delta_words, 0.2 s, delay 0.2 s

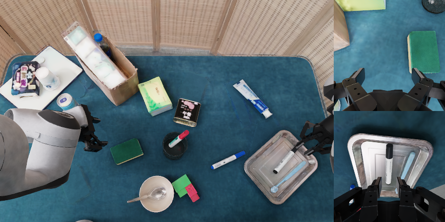R 509 773 158, -37 85 -37, 71 -1 -71, 28. L -223 789 216, 43 88 19, 39 0 -92, 83. Camera 865, 2 93 36, 100 -2 0

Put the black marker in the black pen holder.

R right 2 down 28 tipnear 2 tipleft 3 close 1 L right 0 open 1
